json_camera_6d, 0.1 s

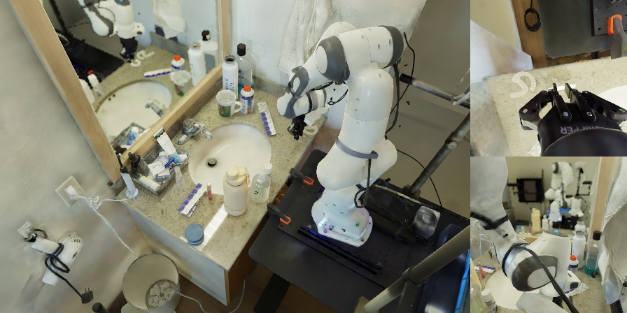R 285 -95 1486, 12 67 73, -67 60 -44, 27. Camera 1193, 0 -59 -81
{"arm": {"position": [0.285, -0.095, 1.486], "rotation": [0.729, 0.439, -0.526, -0.674, 0.595, -0.437], "gripper": 0.027}}

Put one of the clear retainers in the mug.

{"arm": {"position": [0.287, -0.090, 1.502], "rotation": [0.707, 0.456, -0.541, -0.697, 0.578, -0.423], "gripper": 0.027}}
